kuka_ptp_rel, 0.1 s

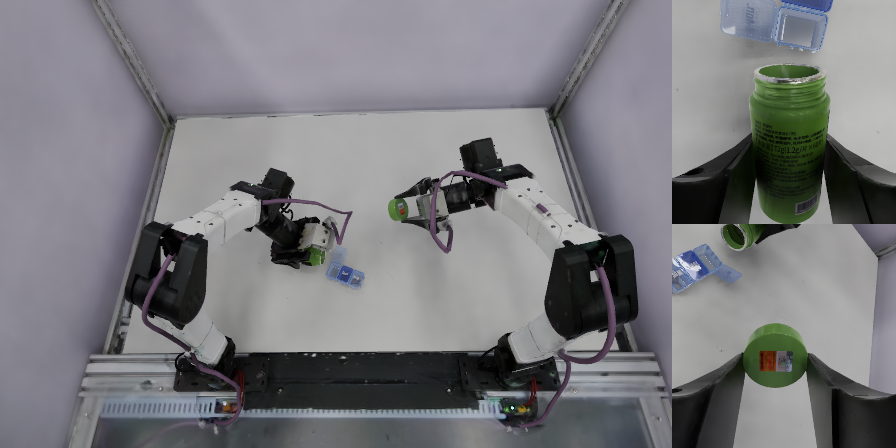R joints 13 89 64 -40 -65 -104, 307 -89 178, -3 93 -38, 75 27 60, 48. L joints -22 96 61 -48 31 78, 260 140 53, -10 -51 -85, -98 20 -1, 49. Camera -170 15 955, 49 4 -87, 0 -100 -4

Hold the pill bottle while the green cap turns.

R: GRIP(4.7)
L: PTP_REL {A1 -0.04, A2 0.07, A3 0.08, A4 -0.01, A5 -0.03, A6 -0.04}
L: GRIP(4.3)
